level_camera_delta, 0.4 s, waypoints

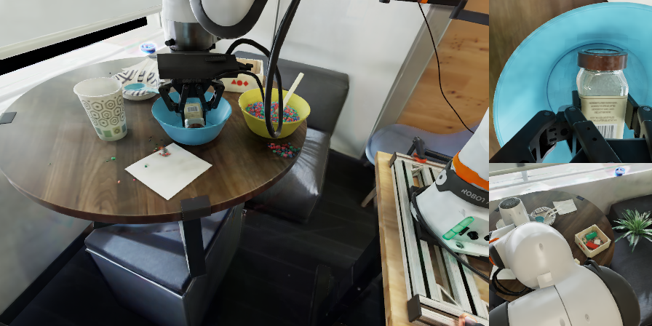R -91 324 515, 1 100 1, -97 1 -25, 43. Camera 359, 6 65 76, 100 -9 0

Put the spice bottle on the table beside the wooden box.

R501424499500500500460
